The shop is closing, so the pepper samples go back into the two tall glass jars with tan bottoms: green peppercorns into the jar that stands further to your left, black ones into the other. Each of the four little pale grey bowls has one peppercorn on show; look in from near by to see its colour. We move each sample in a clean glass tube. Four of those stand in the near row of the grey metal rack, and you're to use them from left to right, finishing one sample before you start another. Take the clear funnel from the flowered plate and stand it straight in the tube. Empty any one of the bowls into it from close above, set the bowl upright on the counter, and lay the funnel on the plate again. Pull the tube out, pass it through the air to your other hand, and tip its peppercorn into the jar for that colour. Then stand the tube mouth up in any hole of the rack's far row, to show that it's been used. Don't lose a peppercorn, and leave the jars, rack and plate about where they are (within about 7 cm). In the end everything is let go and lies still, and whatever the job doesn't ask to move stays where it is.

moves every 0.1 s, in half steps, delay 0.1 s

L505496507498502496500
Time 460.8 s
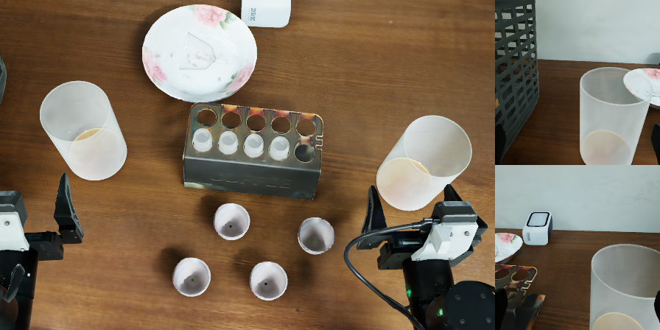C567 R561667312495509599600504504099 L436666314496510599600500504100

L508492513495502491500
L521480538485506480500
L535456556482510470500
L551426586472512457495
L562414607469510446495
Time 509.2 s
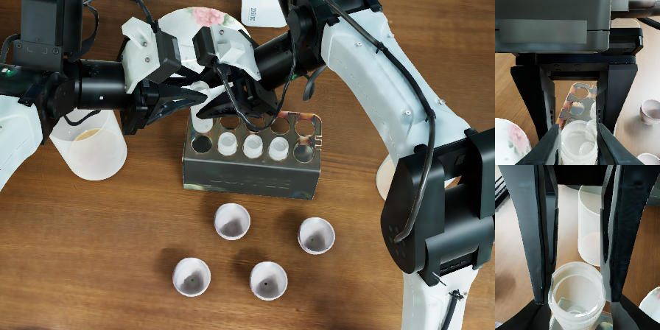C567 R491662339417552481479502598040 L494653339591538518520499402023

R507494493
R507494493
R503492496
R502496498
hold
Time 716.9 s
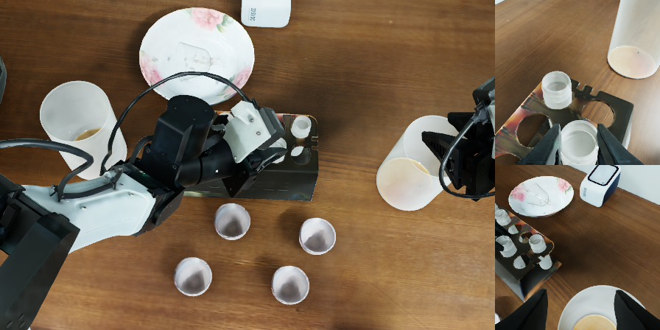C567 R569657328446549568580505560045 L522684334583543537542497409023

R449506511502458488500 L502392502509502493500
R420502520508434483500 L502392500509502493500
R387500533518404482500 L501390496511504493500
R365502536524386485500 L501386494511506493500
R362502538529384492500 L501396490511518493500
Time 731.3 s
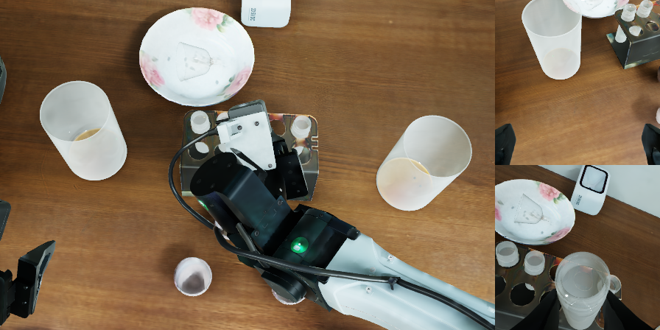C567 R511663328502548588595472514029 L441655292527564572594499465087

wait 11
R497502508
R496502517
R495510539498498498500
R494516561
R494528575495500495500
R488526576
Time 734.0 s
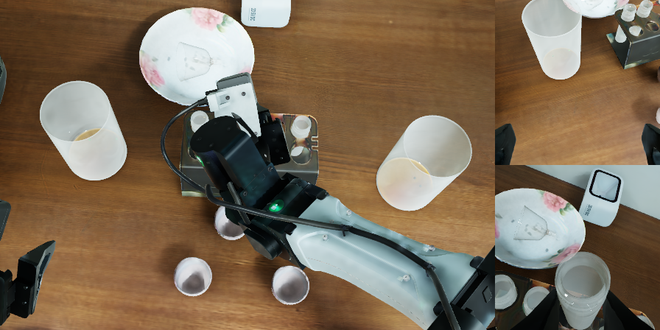C567 R507672343499546589595474514029 L441655292527564572594499465087

R510526501495504495500
R510526501495504495500
R510522501495504495500
R508514501
R506508501
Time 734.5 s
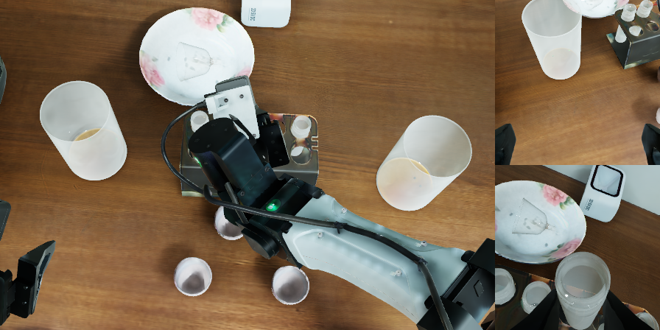C567 R507674343501548588595472515029 L441655292527564572594499465087

R504502501
hold
hold
hold
R500502500
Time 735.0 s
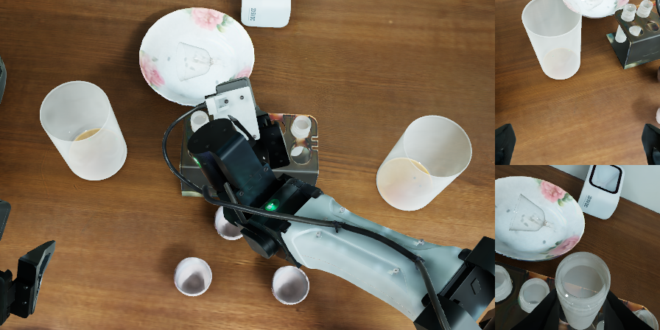C567 R508675343502549587595471514029 L441655292527564572594499465087

hold
R500508498
R500514498
R496516497
R491516495
R489516493498498502500
R487518492499498504500
R485520490497496508500
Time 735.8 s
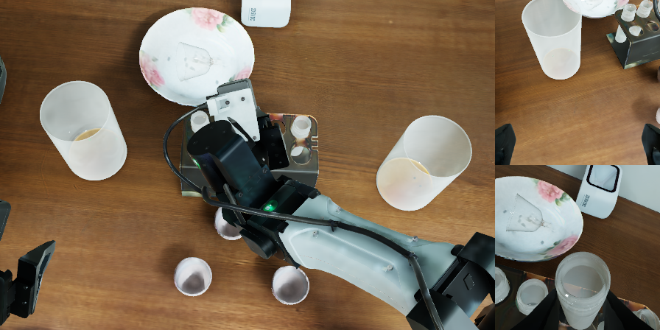C567 R508676343503547588595472512029 L441655292527564572594499465087

R484520488494494513500
R486522488492492519500
R489524489491492525500
R493526491489490528500
R497528490486488530500
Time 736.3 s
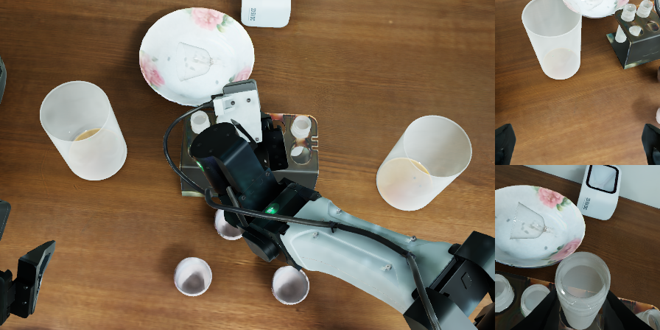C567 R508676344501546589598481509029 L441655292527564572594499465087

R499532490485488528500
R503530494489490526500
R497520494492492519500
R496518497494492515500
R494520497495494511500
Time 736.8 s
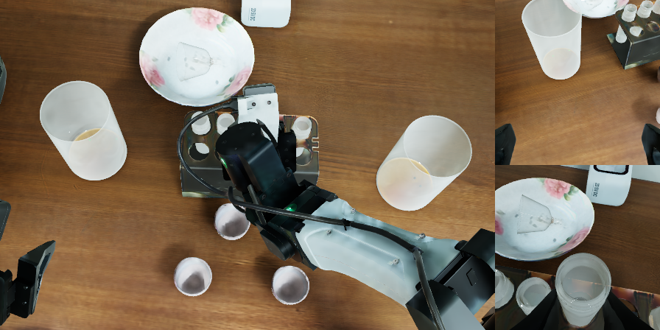C567 R510682344492550586599496512029 L441655292527564572594499465087

R492524499497494506500
R492528499497494504500
R492528499496494502500
R492520499496494502500
R492516501496494502500
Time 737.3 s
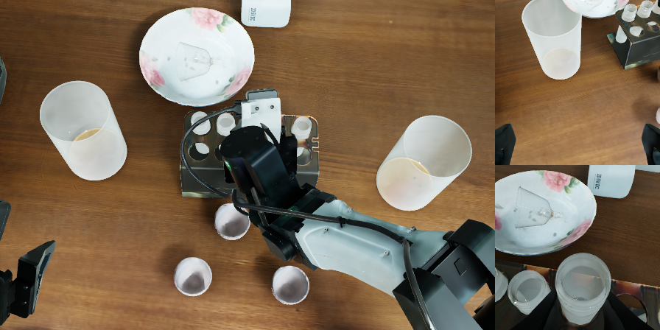C567 R510686344491551586599498512029 L441655292527564572594499465087

R492516501498494502500
R490516501499494504500
R492514499498494502500
R492512501498494502500
R492506501498494502500
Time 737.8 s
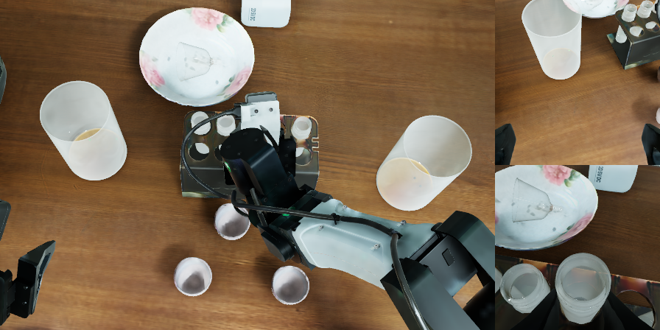C567 R510689344491552585599498512029 L441655292527564572594499465087

R492504499498494502500
R492502499499494504500
R492502499499494504500
R492500499500494502500
R492500499
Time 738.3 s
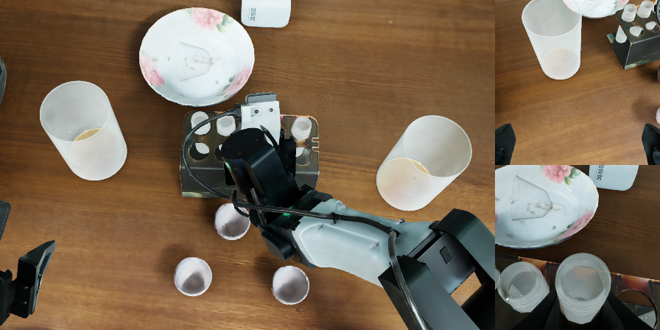C567 R510689344490552585599498513029 L441655292527564572594499465087

R492500499
R492500499
R492500499
R494500501
R494500501
R494500501
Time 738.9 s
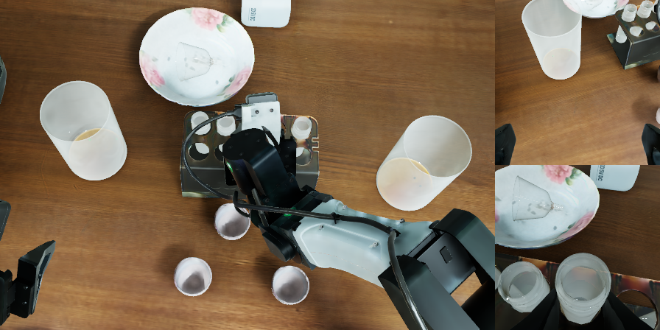C567 R510690344489552585599498513029 L441655292527564572594499465087

R494500499
R496498501
hold
R498498500500500502514
R498498500500500502509
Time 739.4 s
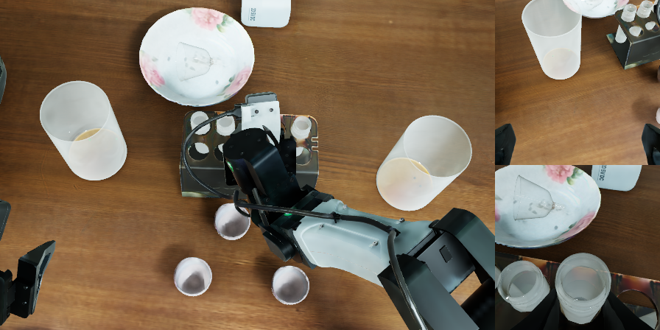C567 R510690345488552585599499514031 L441655292527564572594499465087

hold
R504500501
R506500501
R506500501
R506500501
R501482504502504500500
R497466506504504501500
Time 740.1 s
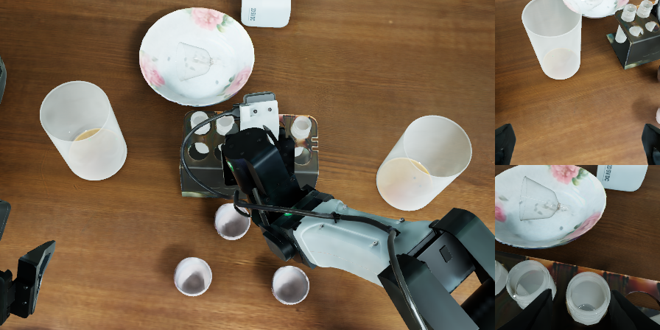C567 R509690344487552584599500516038 L441655292527564572594499465087

R498438498506504503500
R500414488509504507500
R510384466511502509508
R518370451511502511508
R532376435511502509514
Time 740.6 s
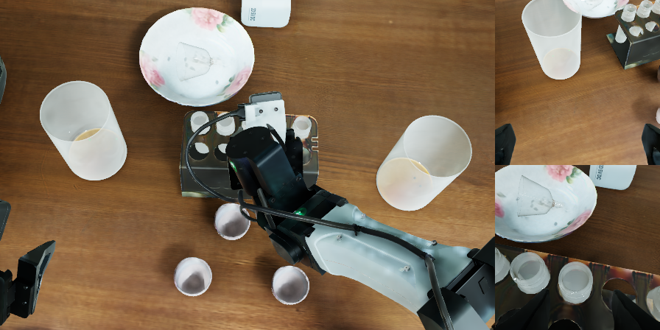C567 R512682339489555583599497515043 L441655292527564572594499465087

R543392426509502507510
R535430443507502505509
R523464463504502503505
R515492476
R513502476
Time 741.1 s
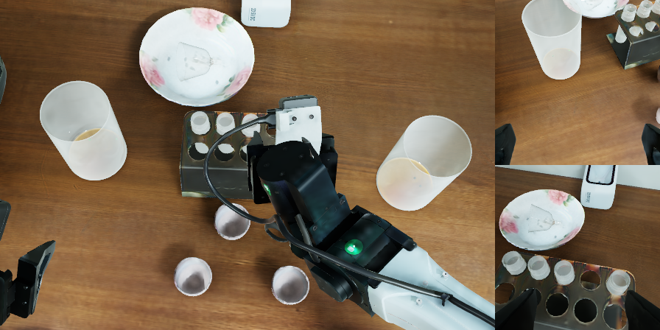C567 R518664329487551585599500515059 L441655292527564572594499465087

R513496478
R512492480
R510498483
R508502485500502498500
R506504487
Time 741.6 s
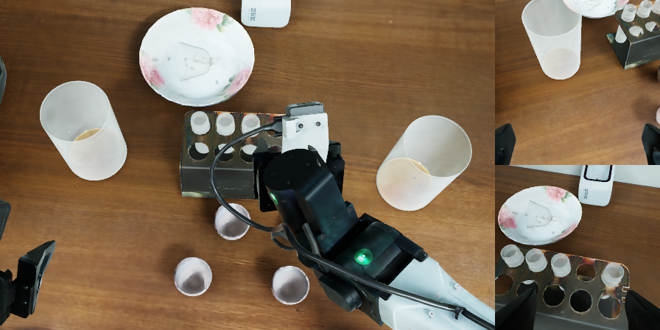C567 R520664327487551585599500515059 L441655292527564572594499465087

R505502491
R503498494
R503498492
R503500492
R503500494
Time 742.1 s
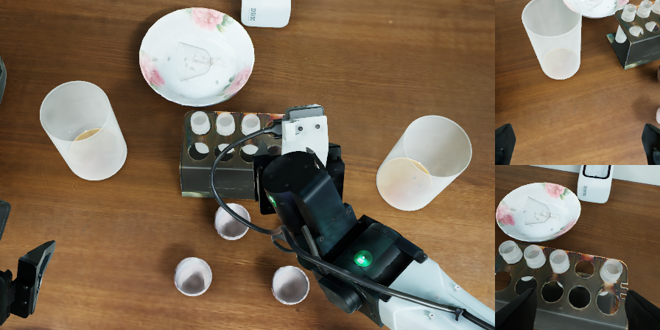C567 R520664326488552585599499515059 L441655292527564572594499465087

R503500496
hold
hold
hold
hold
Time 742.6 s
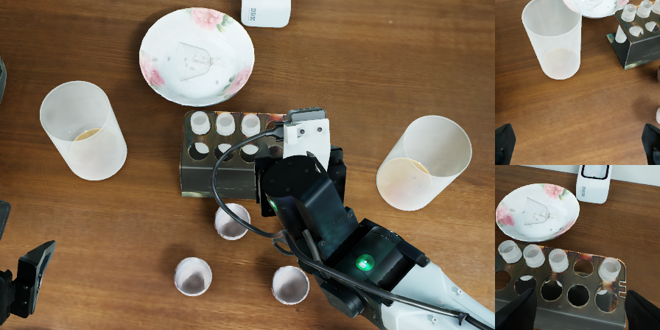C567 R520664325489551585599499514059 L441655292527564572594499465087

hold
hold
hold
hold
hold
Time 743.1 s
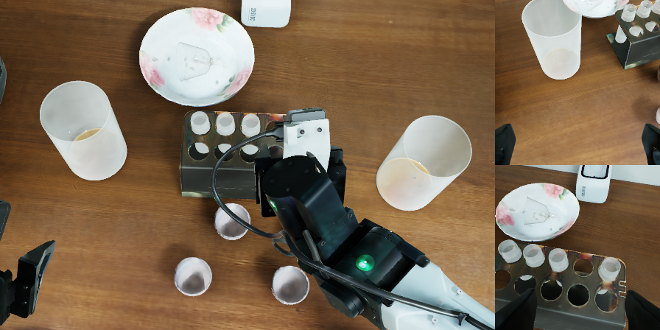C567 R520664325489552585599499514059 L441655292527564572594499465087

hold
hold
hold
hold
hold
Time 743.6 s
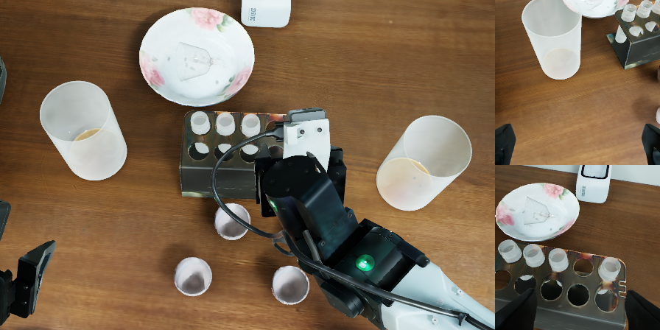C567 R520664325489552585599499514059 L441655292527564572594499465087

done
